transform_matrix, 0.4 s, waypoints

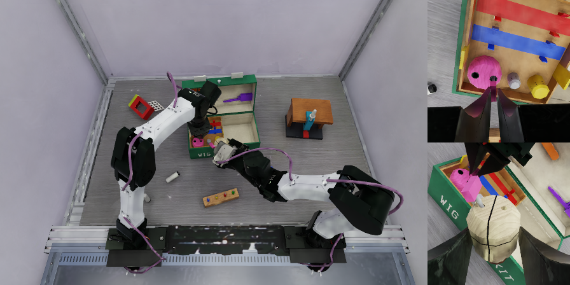R 285 -4 153, 75 64 -19, 62 -57 54, 51. L 354 88 120, 31 10 -95, 35 -94 1, 6. Camera -159 17 955, 50 2 -87, 0 -100 -2
right matrix: -0.234 0.621 0.748 0.285 0.523 -0.568 0.635 -0.004 0.819 0.540 -0.192 0.153; gripper: 0.051
left matrix: 0.887 0.347 0.306 0.354 0.332 -0.938 0.101 0.088 0.322 0.012 -0.947 0.120; gripper: 0.006

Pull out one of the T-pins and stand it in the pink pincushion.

right matrix: -0.234 0.621 0.748 0.285 0.523 -0.568 0.635 -0.004 0.820 0.540 -0.192 0.153; gripper: 0.011
left matrix: 0.887 0.345 0.306 0.354 0.331 -0.938 0.101 0.088 0.322 0.012 -0.947 0.119; gripper: 0.018
